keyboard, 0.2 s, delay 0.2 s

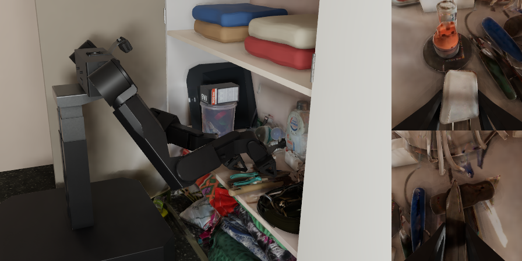R 290 750 1593, 56 81 18, 14 12 -98, 25. L 193 786 1723, 77 64 5, 7 -1 -100, 44. Camera 802, 0 34 94, 100 0 0

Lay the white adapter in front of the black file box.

R> x25 L> a8 r13 w3 q1 x44
